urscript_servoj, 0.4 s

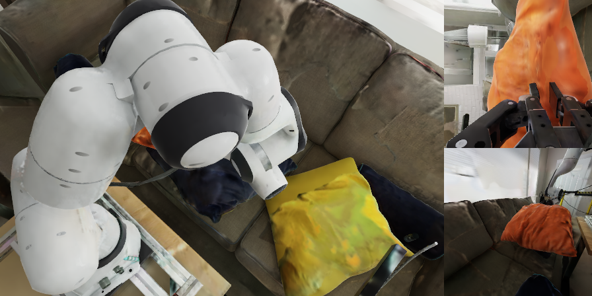R joints -24 34 2 -135 84 98 98, 467 87 534, 31 94 -14, 3 -16 -99, 18. Camera 87 -297 1316, 33 30 -89, 67 -75 0
servoj([-0.4242, 0.5906, 0.0356, -2.3548, 1.4708, 1.7098, 1.7087])
rq_move(203)

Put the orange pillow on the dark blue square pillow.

servoj([-0.5422, 0.6630, -0.0353, -2.3060, 1.3841, 1.5622, 1.6166])
rq_move(255)
